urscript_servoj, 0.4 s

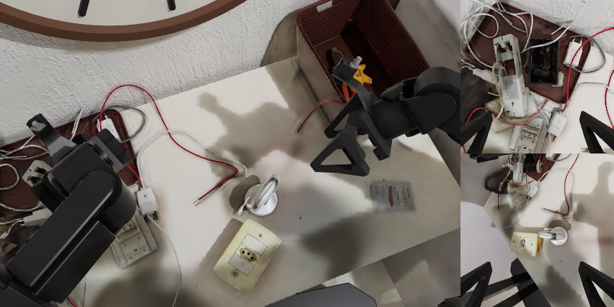R joints -33 40 54 -108 -81 -2 59, 464 -60 235, 1 73 -69, 68 -51 -53, 99. L joints 28 -42 -52 103 56 80 -55, 528 328 152, 37 24 -90, 56 -83 0, 98. Torso joints 20. Base. Camera 238 134 834, 38 -8 -92, -20 -98 0
servoj([-0.5816, 0.6918, 0.9358, -1.8777, -1.4204, -0.0325, 1.0353]) # right
rq_move(2) # right
servoj([0.4920, -0.7362, -0.9112, 1.8015, 0.9788, 1.3975, -0.9608]) # left
rq_move(4) # left
set_torso([0.020])
set_base([0.000, 0.000, 0.0000])

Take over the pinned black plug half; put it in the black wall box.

halt
